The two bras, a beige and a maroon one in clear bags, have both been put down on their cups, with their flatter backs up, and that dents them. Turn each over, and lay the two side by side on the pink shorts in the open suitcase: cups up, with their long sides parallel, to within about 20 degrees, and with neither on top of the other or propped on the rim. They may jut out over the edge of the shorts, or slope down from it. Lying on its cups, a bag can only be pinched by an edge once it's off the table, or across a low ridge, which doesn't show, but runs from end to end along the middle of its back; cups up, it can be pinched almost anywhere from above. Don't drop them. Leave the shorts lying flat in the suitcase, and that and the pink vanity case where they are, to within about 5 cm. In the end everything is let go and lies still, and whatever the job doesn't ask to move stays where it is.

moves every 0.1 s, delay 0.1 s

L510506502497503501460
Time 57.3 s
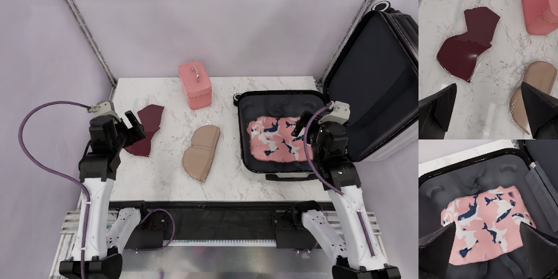C560 R585665362522530593596511473085 L425669362491549587594475524085

L520511504494505502460
L539522509488510505465
L550530512484513506492
L560535514481515508495
L564533516480515509500
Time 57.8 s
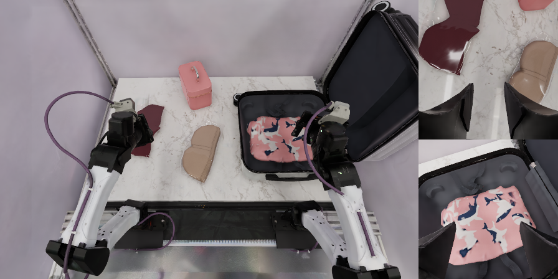C560 R585665362522530593596511473085 L442681365503564577598484509039

L568529518482515509500
L570530519482515509500
L568532517482516508500
L568535517481517508500
L561537514481516507500
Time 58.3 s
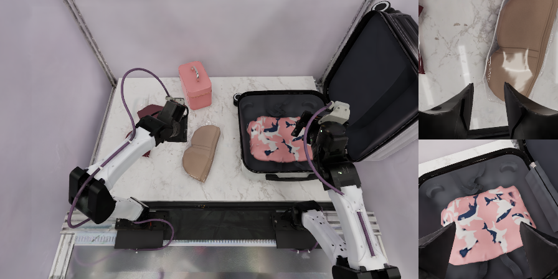C560 R585665362522530593596511473085 L470699372509585552599499486039

L557537510482517506500
L542530504485514504500
L531522501488512503500
L517508499493508501500
L510498498497505500500
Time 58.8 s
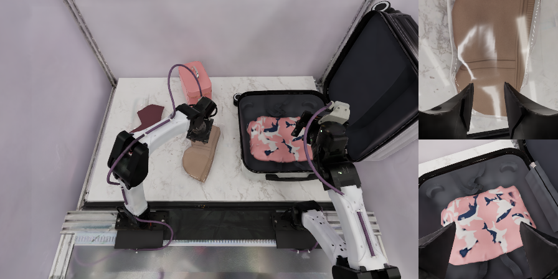C560 R585665362522530593596511473085 L486714375508594533596502471039

L505493497499504499500
L505491498500503499500
L505491498
L505491499
L504492499
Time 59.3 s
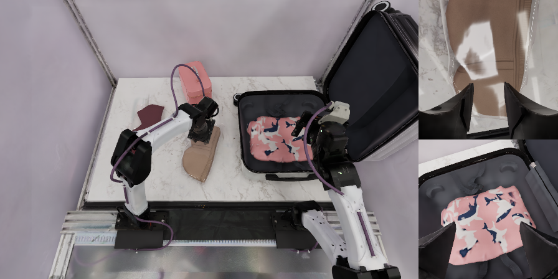C560 R585665362522530593596511473085 L487713375509594532595502469039

L503494499
L500497499
hold
hold
L500498501
